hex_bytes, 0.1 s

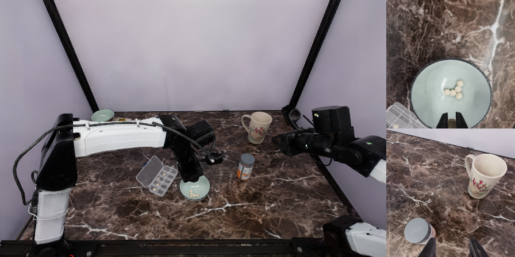R 288 437 455, -31 57 76, 93 1 37, 37. L -1 548 377, 21 97 7, 31 0 -95, 10. Camera 655, -1 65 76, 100 1 0

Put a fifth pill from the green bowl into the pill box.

8008008008008008009BF7E37B379E7F6818882F04
